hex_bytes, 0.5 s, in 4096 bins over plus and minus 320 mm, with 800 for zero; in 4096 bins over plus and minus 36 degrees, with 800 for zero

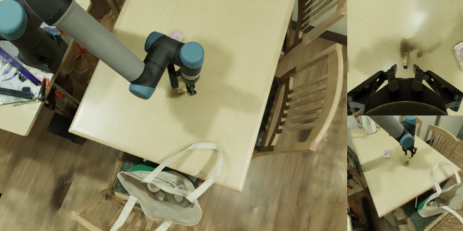R 59 1055 372, 0 100 0, -22 0 98, 50. Camera 1119, 0 97 23, 100 0 0

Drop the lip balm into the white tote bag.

81D8108047FE80D808691
